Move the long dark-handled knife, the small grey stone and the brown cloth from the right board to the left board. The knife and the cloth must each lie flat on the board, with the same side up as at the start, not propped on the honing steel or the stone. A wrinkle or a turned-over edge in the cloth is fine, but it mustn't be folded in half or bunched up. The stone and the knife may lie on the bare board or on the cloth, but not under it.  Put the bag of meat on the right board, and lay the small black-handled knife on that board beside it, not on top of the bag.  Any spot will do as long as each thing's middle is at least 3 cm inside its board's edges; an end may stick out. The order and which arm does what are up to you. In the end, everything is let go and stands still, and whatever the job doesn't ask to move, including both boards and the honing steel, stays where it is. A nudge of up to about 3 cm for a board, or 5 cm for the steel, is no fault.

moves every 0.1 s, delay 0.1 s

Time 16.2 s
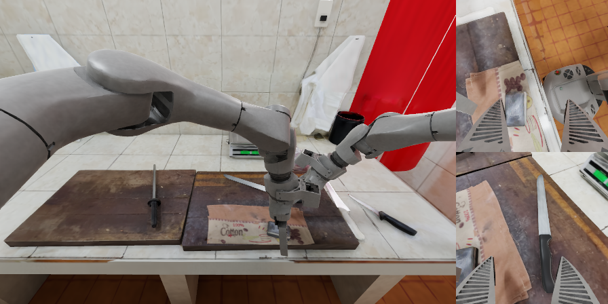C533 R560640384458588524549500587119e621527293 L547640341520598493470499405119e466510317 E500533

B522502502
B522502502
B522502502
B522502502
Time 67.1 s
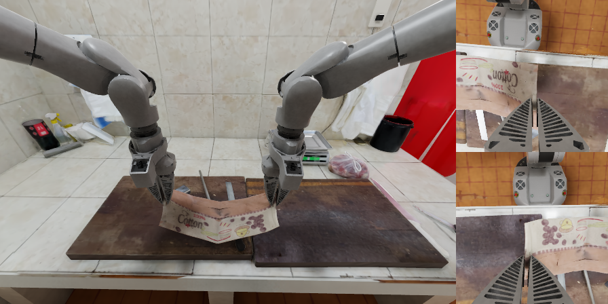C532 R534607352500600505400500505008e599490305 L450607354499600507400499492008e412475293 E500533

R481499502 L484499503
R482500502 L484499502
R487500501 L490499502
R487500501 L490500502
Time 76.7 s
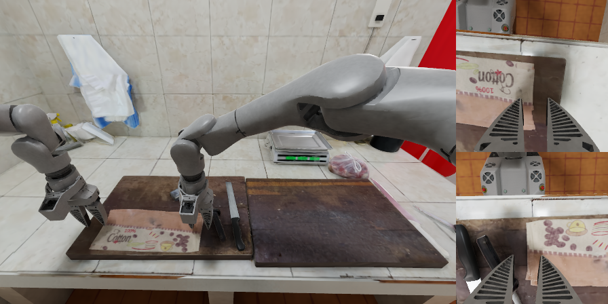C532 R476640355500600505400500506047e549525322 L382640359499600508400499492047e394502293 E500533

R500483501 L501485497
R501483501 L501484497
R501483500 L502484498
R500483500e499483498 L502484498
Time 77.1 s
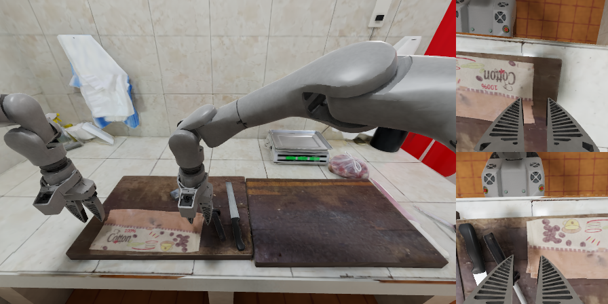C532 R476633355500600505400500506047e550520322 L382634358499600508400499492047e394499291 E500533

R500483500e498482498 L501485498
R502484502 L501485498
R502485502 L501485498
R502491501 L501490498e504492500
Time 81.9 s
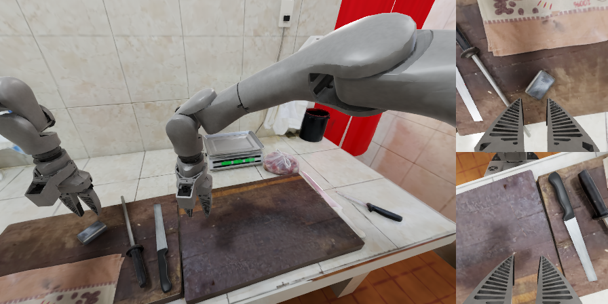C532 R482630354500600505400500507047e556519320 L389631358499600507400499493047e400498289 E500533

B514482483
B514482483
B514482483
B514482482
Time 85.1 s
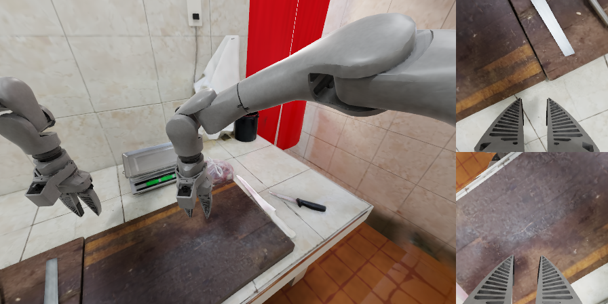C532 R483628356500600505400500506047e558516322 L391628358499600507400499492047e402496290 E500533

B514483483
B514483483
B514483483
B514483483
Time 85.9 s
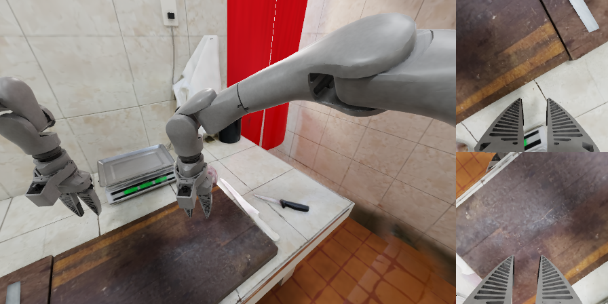C532 R478631356500600505400500507047e552519321 L385632359499600507400499493047e396499290 E500533

B512487488
B508491493
B505495496
hold
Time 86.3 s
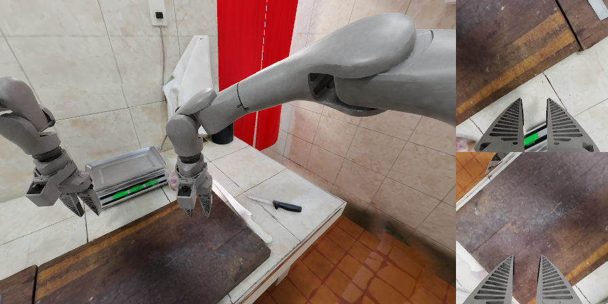C532 R476628349500600505400500505047e551516316 L384629351499600507400499491047e396496283 E500533

hold
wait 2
R502500504499504501500e503501501
R508500514498513504500e513502502
R518502531496526508500e527504504
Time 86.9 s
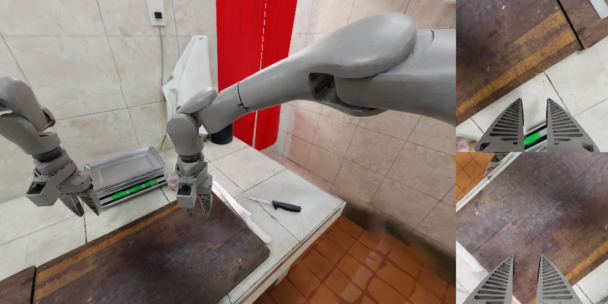C533 R476630356498600504401497512047e554520321 L383632357499600507400499492047e395499288 E500533

R534505547495539511500e540506504
R551507560495549512500e550508502
R573511566495556512500e557509499
R595517563494559510500e560511494
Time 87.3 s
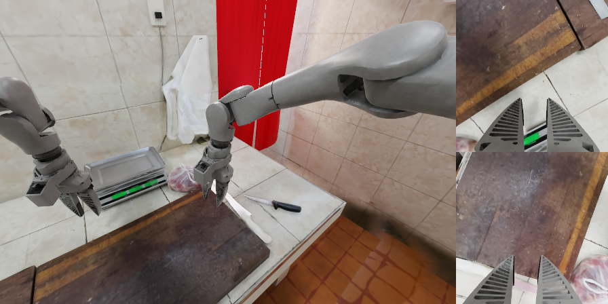C533 R489632374484599502422486561047e567522322 L383632357499600507400499492047e395499288 E500533

R614523551493560506500e560513489
R622529533491558504500e555515485
R621532513490553501500e550515482
R608530498491544499500e542513482
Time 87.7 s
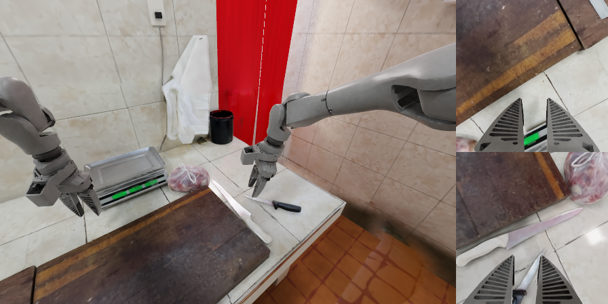C533 R536641392479597508501492600047e590526318 L383632357499600507400499492047e395499288 E500533

R585526487492533499500e532510484
R554518487494520499500e520506489
R524510492497509499500e508503495
R508505496
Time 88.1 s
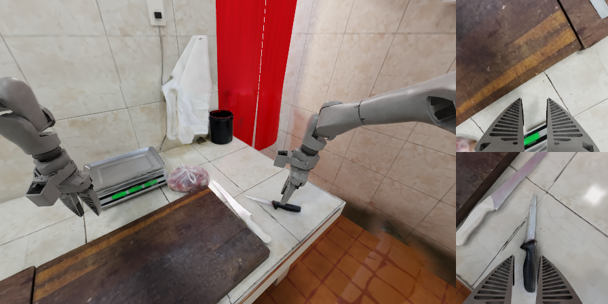C533 R558647389482598507530499595047e600529313 L383632357499600507400499492047e395499288 E500533

R504504497
R504504497
R504504497
R504503497
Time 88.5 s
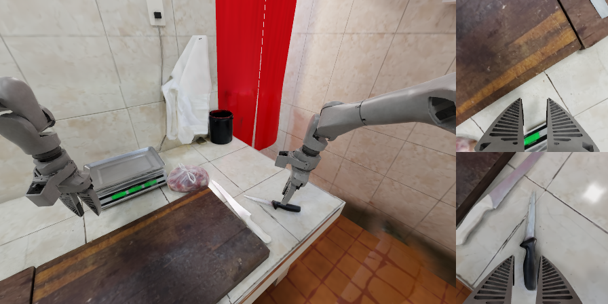C533 R559648388482598507532499595047e600529313 L383632357499600507400499492047e395499288 E500533

R502502498
R501502499
hold
hold
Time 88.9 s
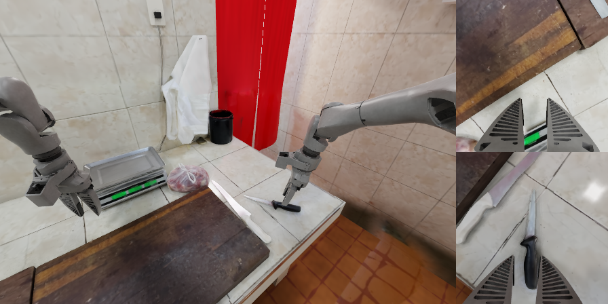C533 R559648388482598506532500595047e600529313 L383632357499600507400499492047e395499289 E500533

hold
L501499506501499500500e502500502
L503496524504499502500e507498508
L507491550509498504500e515496517
L514486571513497506500e524494524
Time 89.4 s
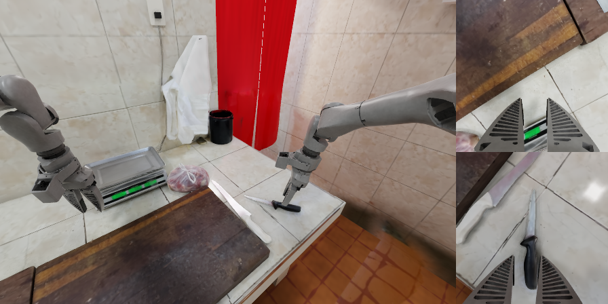C533 R559649388482598506532500595047e600530313 L384630363497599511400498490047e397499291 E500533

L522482587515496507500e532495530
L533479597517495508500e540498535
L543481596517493507500e546502536
L554483591517490505500e551506536
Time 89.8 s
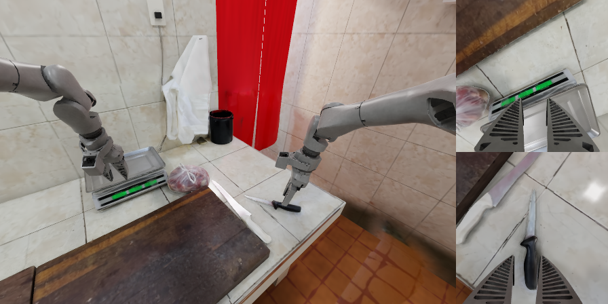C533 R559649388482598506532500595047e600530313 L394622398487594531402493482047e410498302 E500533

L562488580516488504500e555511533
L568495563513487502500e557515529
L570503544510486500500e557518524
L568510526506485499500e554520519
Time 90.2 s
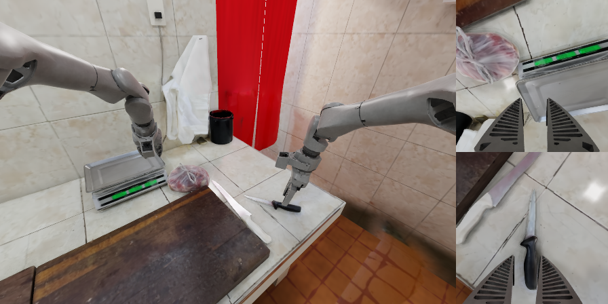C533 R559649388482598506532500595047e600530313 L418617427477586546408495462047e430501314 E500533

L563516511503486499500e548521514
L553519499501488498500e540519509
L540518493500490498500e530514505
L524511495500494499500e519509502
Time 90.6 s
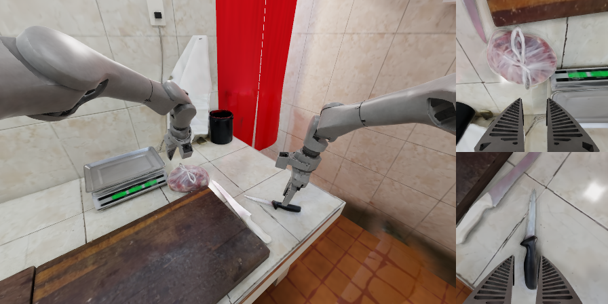C533 R559649388482598506532500595047e600530313 L442623431470585543417499444047e448508320 E500533

L511506498e508504501
L502502499
hold
hold
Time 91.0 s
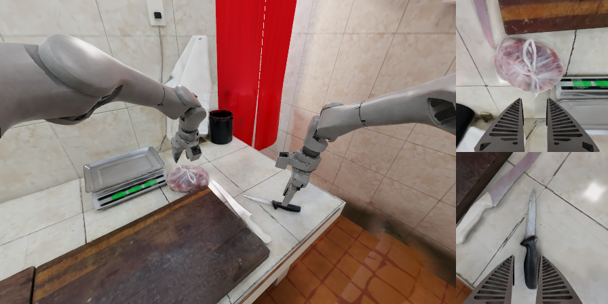C533 R559649388482598506532500595047e600530313 L445625430469585543418499443047e451510320 E500533

hold
hold
R501504501500499500521 L498504501500498500500
R501508502500498500521 L497508502500497500500
R500510501500497500512 L498511501500497500500
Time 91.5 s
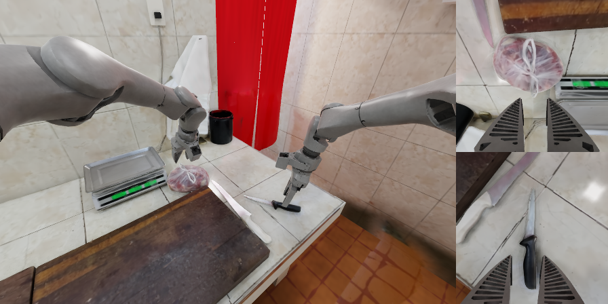C533 R560650388483598506532500595065e600531313 L444626430468585542420499441047e452511320 E500533

R500510501 L498511500500497500500
R500509501500498500500 L499510501500497500500
R500507501 L499508501
R499507501 L500508500
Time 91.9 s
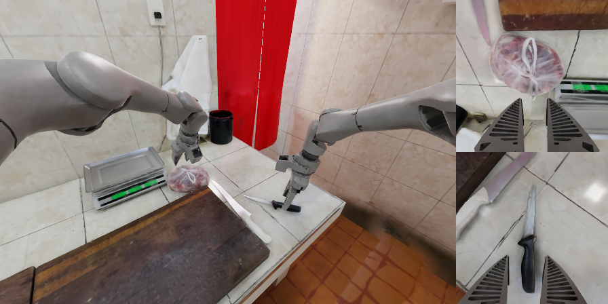C533 R560653389482598506530500595067e599533314 L443629431466585541422499438047e454515321 E500533

R499506500 L500507500
R499506500 L501507500500499500500
R499505501501498501500 L501506501
R499505502 L501506500
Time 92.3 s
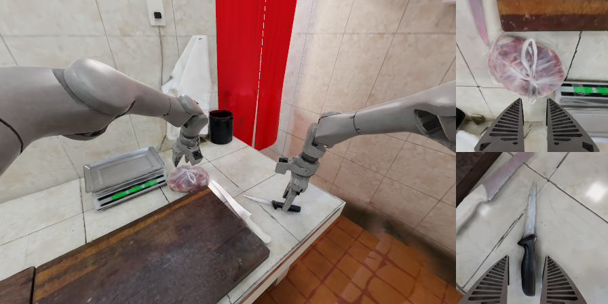C533 R560656389482598506529500596067e598535314 L443632431466585541422499437047e455517322 E500533

R500504501 L501505499
R500504501 L501505500
R499503501 L501504501
R499503501 L501504500
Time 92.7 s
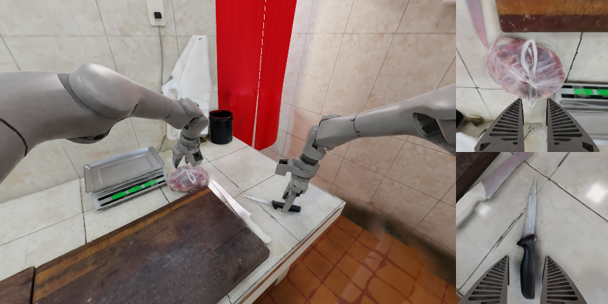C533 R560657389482598506529500596067e599536314 L443633431466585541423499437047e455519322 E500533

R499502501 L502504500
R499502502 L501504500
R499502502 L500503501
R498502501 L500503501
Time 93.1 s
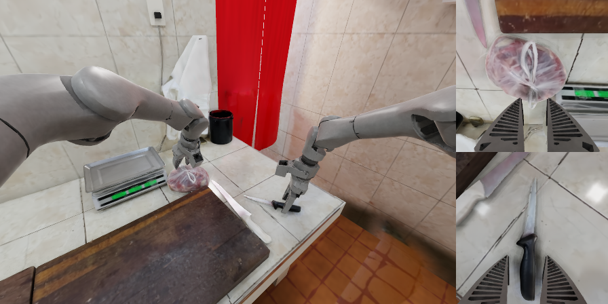C533 R560659389482598506529500596067e598536314 L443634431466585541423499437047e455520322 E500533

R498502501 L500503501
R498502502 L501503501
R498502502 L500503501
R498502502 L500503501
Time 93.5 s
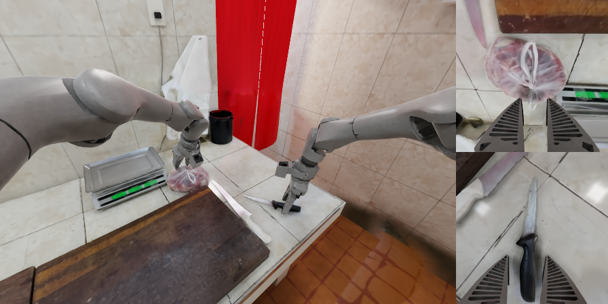C533 R560660389482598506529500596067e598537314 L443635431466585541423499437047e456520322 E500533

R498501502 L500503501
R498501502 L500503501
R498500502 L500502500
R497499502
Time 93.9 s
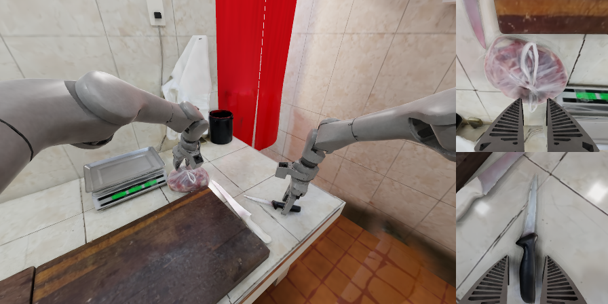C533 R561661389482598505529500596067e598538314 L443636431466585541423499437047e456521322 E500533

R497499502
R497499502
R498499502
R498499501
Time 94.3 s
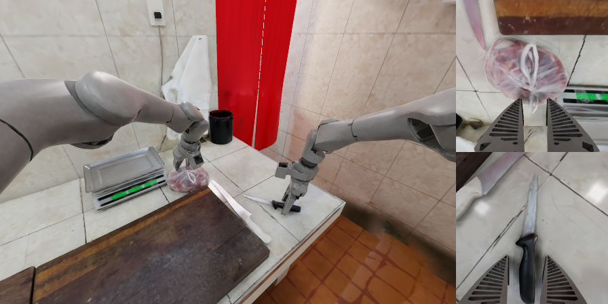C533 R560661389482598506529500596067e598538314 L444636431466585541422499437047e456521322 E500533

R498499501
hold
hold
hold
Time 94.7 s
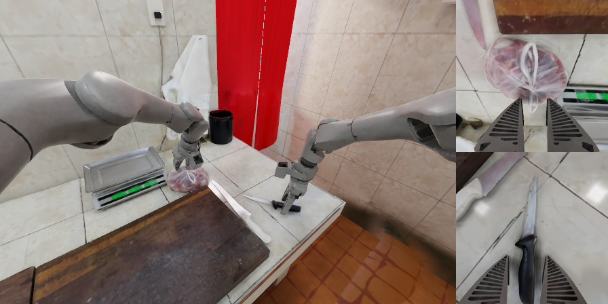C533 R560660389482598506528499596067e598538314 L443636431466585541422499437047e456521322 E500533

hold
R500500500499500500460 L500500500500499500460
R500500500499500500460 L500500500500499500460
R500500500500500500460 L501502499500499500471
R500500499500500500467 L503502499500500500485
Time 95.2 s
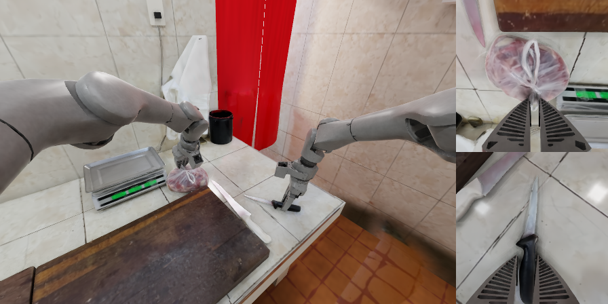C533 R560660389482598505528500596033e597538314 L443636431465584541423499436015e456521322 E500533

R500500499500500500467 L502501499500500500486
R501500500500500500467 L502501499500500500487
R501500500 L502501499500500499487
R501494500 L503495499
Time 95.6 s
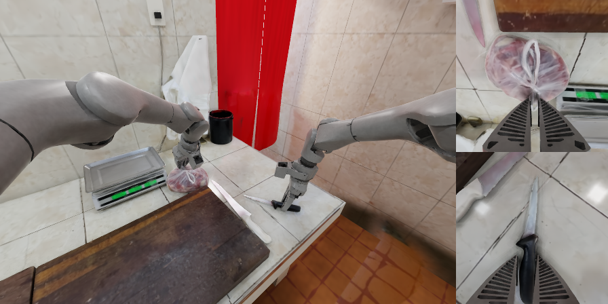C533 R560660389482598506528500596033e598538314 L443636431465584541423499436014e456521322 E500533

R501489500 L503489500
R502486500 L503484501
R503486500 L500479504
R504487500 L499479505
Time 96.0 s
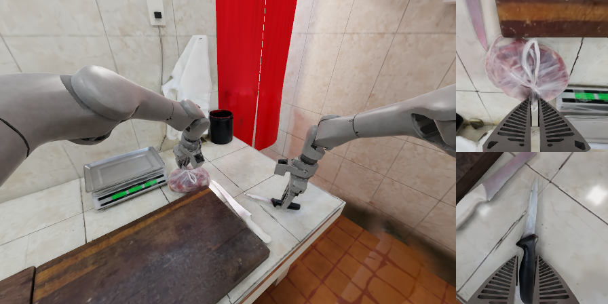C533 R559657389481598506528500596033e598536314 L445634430466585540422499437014e455519322 E500533

R504489500 L501480505
R504490499 L504480505
R504491499 L505479505
R504491499 L507479505
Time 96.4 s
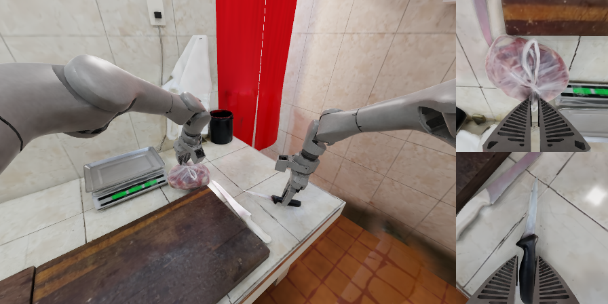C533 R559652389481598506527500596033e599533314 L446629430466585540423499437014e455515321 E500533

R504491499 L507479505
R504490499 L507479505
R504493499 L503482506
R503496499 L501487506
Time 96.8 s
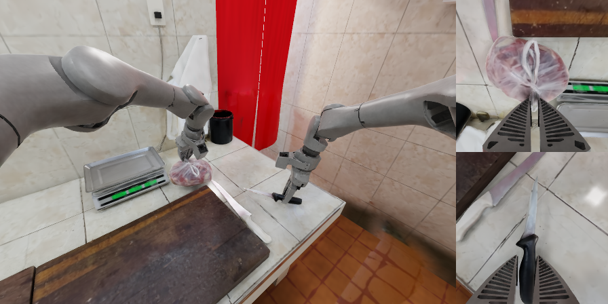C533 R559649389481598506527500596033e600531313 L449624430466585540423499437014e456513321 E500533

R503499498 L499491505
R503500498 L499492504
R504500499 L499493504
R504500499 L498493504
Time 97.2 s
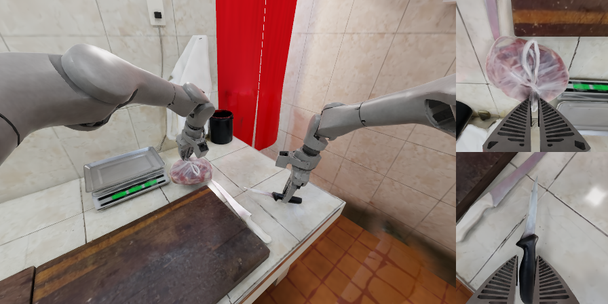C533 R559648389481598506528500596033e600530313 L449622430466585540422499437014e457512320 E500533

R503500500 L498494504
L498495503
L499497502
hold
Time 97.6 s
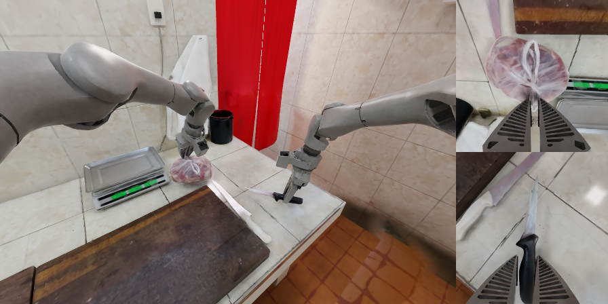C533 R560648389481598506528500596033e600530313 L449621431466585541423500436014e457512320 E500533

hold
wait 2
L499500499500501501490e500500500
L497500496499502502490e497496499
L494499494499503502490e491491498
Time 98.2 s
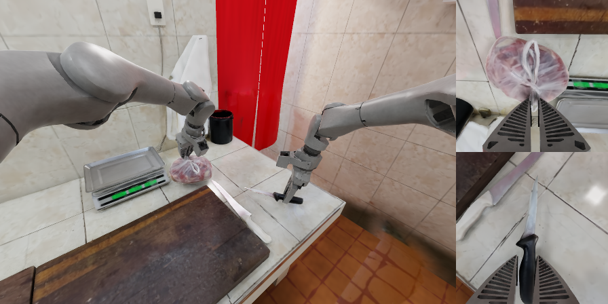C533 R560648389481598506528500596033e600530313 L449621431466585541422499437014e455511320 E500533

L491498490499504503490e485486497
L491497487499506503490e481481496
L492495484499508503490e478477494
L493495480499509502490e475475491
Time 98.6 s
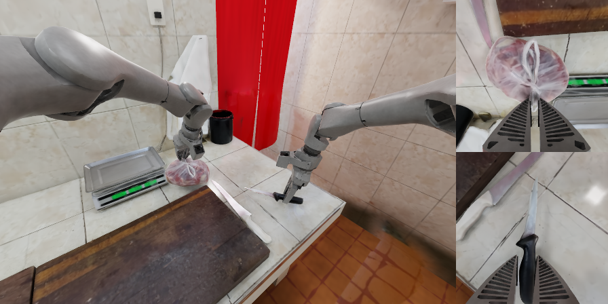C533 R560648389482598506528500596033e600530313 L446621425465584542417494444014e450505319 E500533

L497495475499510502490e473474489
L502494471499511501490e471474487
L508493468499512500490e471475485
L513492466499512499490e471476483
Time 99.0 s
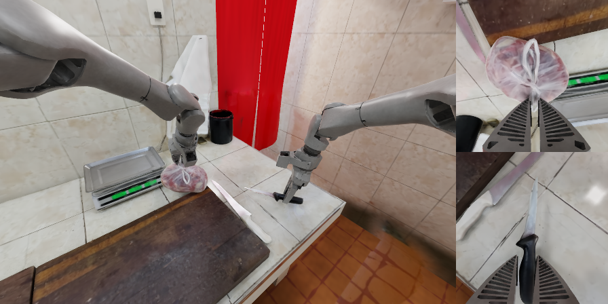C533 R560648389482598506528500596033e600530313 L447620416469584545410491456013e441497315 E500533

L519492464500513498490e471477481
L524491462500513497490e472479480
L527490461500513496490e474481480
L529490464501512495490e477484481
